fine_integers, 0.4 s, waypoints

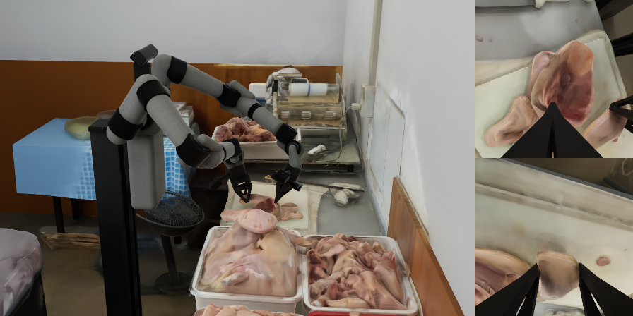R 329 60 44, 26 10 -96, -28 96 2, 43. L 448 -30 78, -43 -26 -86, -87 38 32, 0. Camera 509 -1748 861, -11 93 -34, 99 12 0
32948,5960,4396,-4043,28382,847,4287,44753,-2979,7759,15061,-21373,-447,0

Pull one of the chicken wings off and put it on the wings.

33187,5650,4518,-3992,28415,689,0,44620,-2835,7467,15121,-21341,-566,0
